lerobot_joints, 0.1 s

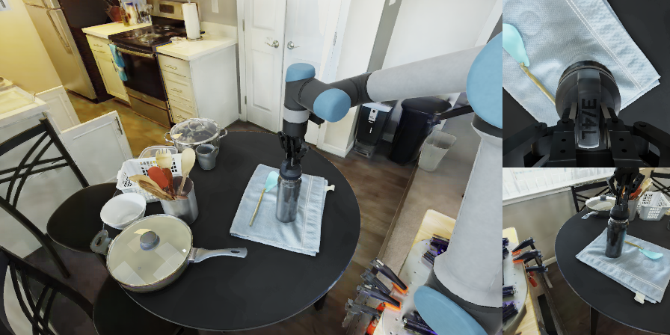R joints -200 -77 105 -118 -90 -275, 555 -58 289, 0 0 -100, -97 25 0, 18. Camera 200 549 826, 51 -58 -64, -76 -65 -1
{"j1.pos": -199.9, "j2.pos": -76.8, "j3.pos": 104.9, "j4.pos": -118.0, "j5.pos": -89.9, "j6.pos": -275.4, "grip.pos": 21}

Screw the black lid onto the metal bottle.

{"j1.pos": -199.8, "j2.pos": -76.6, "j3.pos": 105.4, "j4.pos": -118.7, "j5.pos": -89.8, "j6.pos": -240.7, "grip.pos": 0}
